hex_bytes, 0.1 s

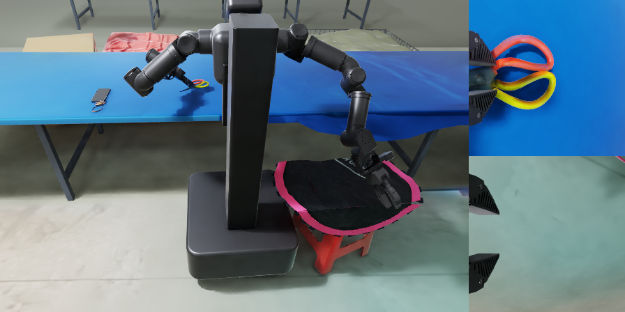R 717 972 901, 51 68 -53, 20 -69 -70, 49. L -244 840 1753, 46 75 47, 70 1 -71, 31. Camera 894, 2 62 78, 100 -3 0

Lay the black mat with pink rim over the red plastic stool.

80080080080080080089F7DD7FF82D800800800FFF
